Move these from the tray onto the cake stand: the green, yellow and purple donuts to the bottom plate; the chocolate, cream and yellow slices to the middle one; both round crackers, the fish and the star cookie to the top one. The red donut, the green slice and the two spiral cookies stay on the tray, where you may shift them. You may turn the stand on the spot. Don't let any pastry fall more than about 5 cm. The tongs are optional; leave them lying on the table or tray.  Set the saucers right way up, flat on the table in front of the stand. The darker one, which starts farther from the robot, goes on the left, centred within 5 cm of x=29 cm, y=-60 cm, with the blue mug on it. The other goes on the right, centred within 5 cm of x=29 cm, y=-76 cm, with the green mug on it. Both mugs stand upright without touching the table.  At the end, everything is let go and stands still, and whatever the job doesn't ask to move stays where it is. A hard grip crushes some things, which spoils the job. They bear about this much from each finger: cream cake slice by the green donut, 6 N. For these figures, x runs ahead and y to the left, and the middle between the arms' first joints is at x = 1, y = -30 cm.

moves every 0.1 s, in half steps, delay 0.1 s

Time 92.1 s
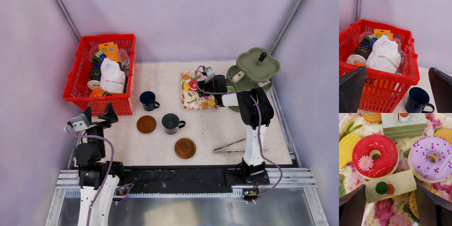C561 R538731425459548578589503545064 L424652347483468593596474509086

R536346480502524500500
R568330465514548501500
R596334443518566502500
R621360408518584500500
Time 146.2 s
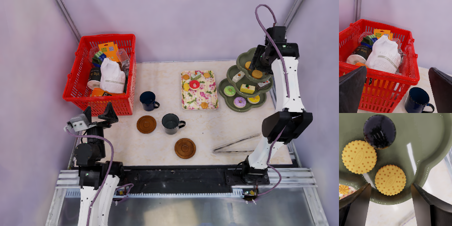C561 R597666401527578557590501456056 L424652347483468593596474509086

R463456464507506498500
R432506477508506500500
R410534482514504501500
R387568489518498502500
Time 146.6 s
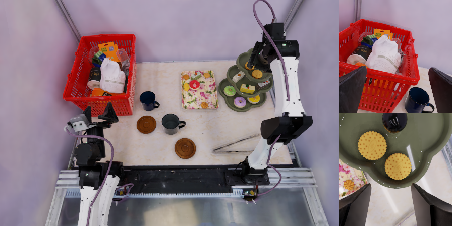C561 R588665397527576558591500458056 L424652347483468593596474509086

R376582502522492503500
R378598519524484502500
R379606532524478502500
R386616536524474504500
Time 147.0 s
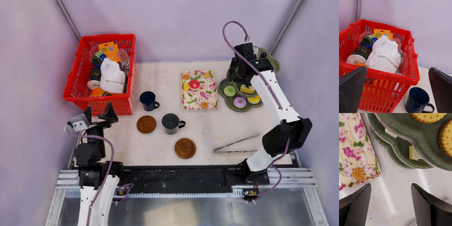C561 R568683395520575563595500469056 L424652347483468593596474509086

R388616538526470504500
R392616535524466504500
R391620531518462502500
R406618524510464500500
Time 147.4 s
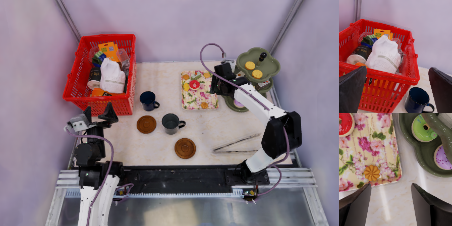C561 R552703397510571570599502484056 L424652347483468593596474509086

R417616512504466499500
R445592499499474498500
R463568491496482499500
R477540492498488500500
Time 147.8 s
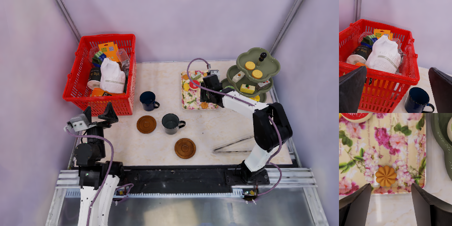C561 R543718398503572570600499497056 L424652347483468593596474509086

R487526493498492501500
R490524489496492499500
R493524486494494499500
R494526484494494499500
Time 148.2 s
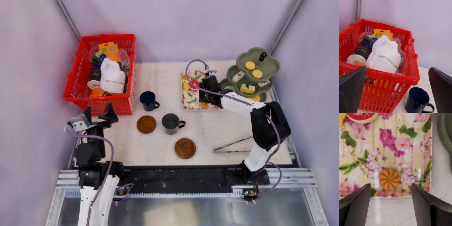C561 R542718399501571571600500498056 L424652347483468593596474509086

R494526484494494499500
R495524486494494499500
R496516491
R497506497
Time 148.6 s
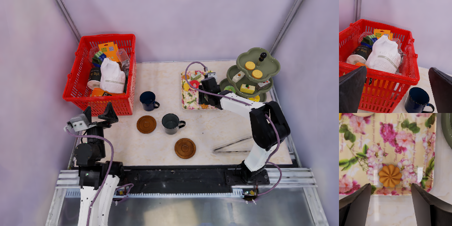C561 R542721397500573569600499500056 L424652347483468593596474509086

hold
hold
hold
hold
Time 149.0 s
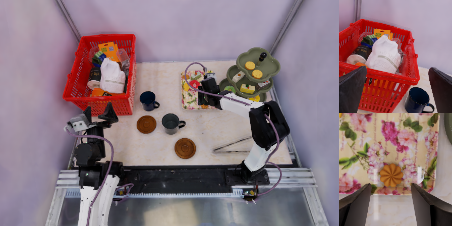C561 R541721397500573569600499501056 L424652347483468593596474509086

hold
R498502510503500503510
R491508518507498504510
R492532525507496504508
R493554529507494504500
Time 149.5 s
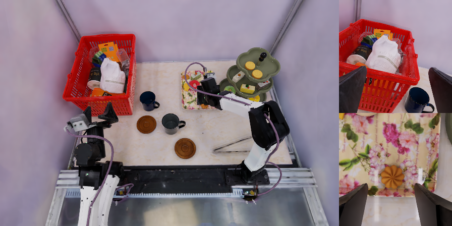C561 R540722399498571570600501502065 L424652347483468593596474509086

R499566520502496500500
R503562513
R506544510500500500500
R509530506500502500500
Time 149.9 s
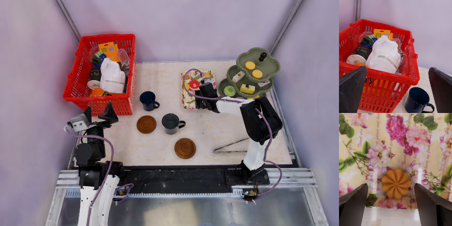C561 R539734398497573569600500505065 L424652347483468593596474509086

R508514508
R510506509
R511502507
R511500507
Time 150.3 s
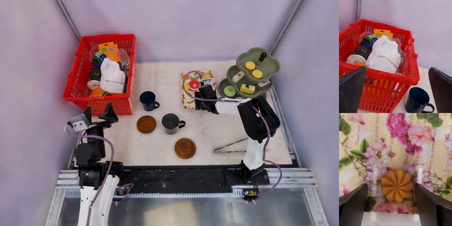C561 R539736399497573569600500505065 L424652347483468593596474509086

R511502507
R511502505
R511502505
R507502504
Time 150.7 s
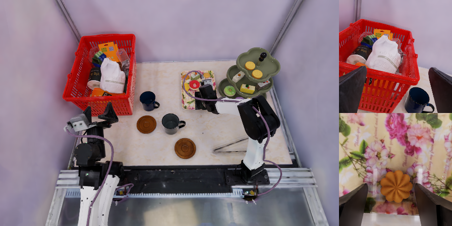C561 R540736399497573569600500505065 L424652347483468593596474509086

R503502503
hold
hold
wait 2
R500500500500500500471
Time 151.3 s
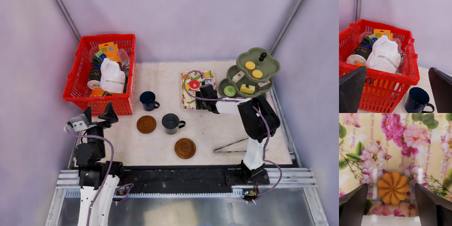C561 R540736399497572569600500504065 L424652347483468593596474509086

R500500500500500500471
R500500500500500500478
R500498500500500500494
R500498500500500500494
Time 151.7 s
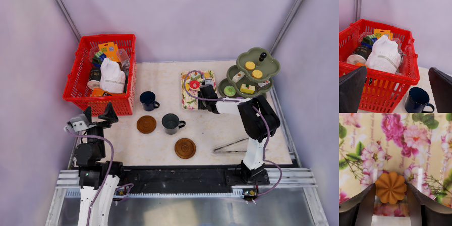C561 R540736399497572569600500504043 L424652347483468593596474509086

R500500500500500500494
R504492491495500497504
R509486480491500496500
R510452476487500493500
R513418472485498492500
R517376471489494495500
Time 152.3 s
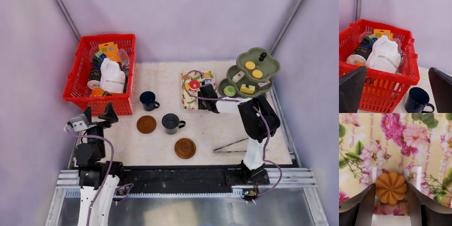C561 R541735398499576565600498504043 L424652347483468593596474509086

R518344478496490499500
R534324478502484500500
R551320476504480501500
R568326465502476500500
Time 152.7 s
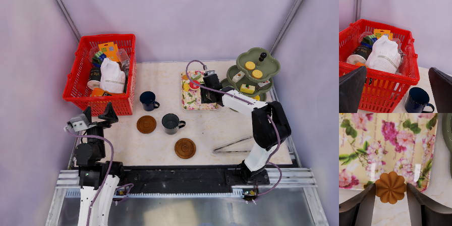C561 R545712397495575566600498509043 L424652347483468593596474509086

R574330460501474502500
R572332460503468505500
R570336457505464505500
R578344459510458509500
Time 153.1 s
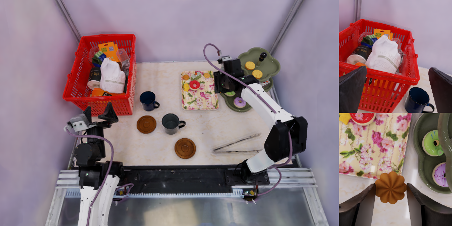C561 R558687396488571569599500517043 L424652347483468593596474509086

R584352461514454510500
R599370465520452511500
R607382468524450510500
R619408486526452511500
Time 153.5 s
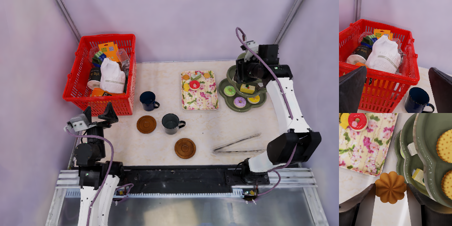C561 R578667396477564573596502529043 L424652347483468593596474509086

R622426507528454511500
R616458547524460512500
R606488573517466514500
R577500581513472514500
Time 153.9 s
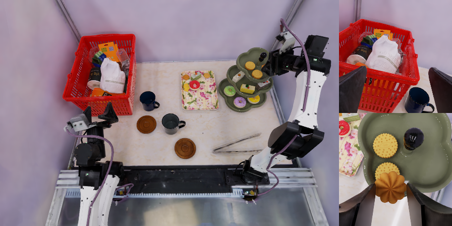C561 R605659402468555577593501538043 L424652347483468593596474509086

R554498575512478511500
R525488549510484509500
R509476531511488507500
R492474508507490506500
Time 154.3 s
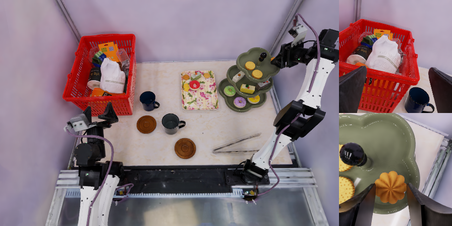C561 R615663415463551577591502542043 L424652347483468593596474509086

R486476497505492505500
R483480492503492505500
R482484491502492507500
R483484492503492505500
